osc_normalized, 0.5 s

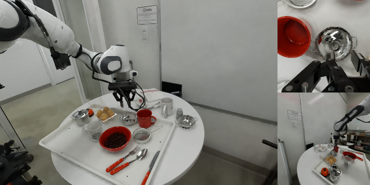R 715 -11 136, -3 0 -100, -49 87 2, 31. Camera 149 -517 598, 72 52 -46, 54 -84 -9

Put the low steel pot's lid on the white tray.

[-0.001, -0.010, -0.064, 0.002, 0.006, -0.005, 0.26]
